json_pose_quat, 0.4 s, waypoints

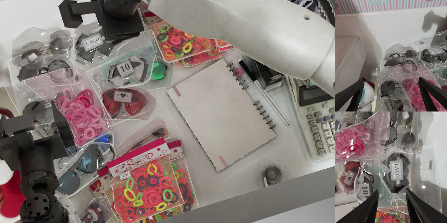R 573 73 135, -1 35 -94, 100 4 0, 45. L 452 254 145, 94 1 -34, -1 -100 -4, 89. Camera 163 75 982, 25 -8 -96, -29 -96 0
{"right": {"position": [0.573, 0.073, 0.135], "rotation": [0.126, -0.682, -0.710, -0.123], "gripper": 0.045}, "left": {"position": [0.452, 0.254, 0.145], "rotation": [0.014, -0.818, 0.015, -0.575], "gripper": 0.089}}

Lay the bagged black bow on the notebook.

{"right": {"position": [0.581, 0.100, 0.089], "rotation": [0.127, -0.680, -0.712, -0.122], "gripper": 0.077}, "left": {"position": [0.453, 0.252, 0.146]}}
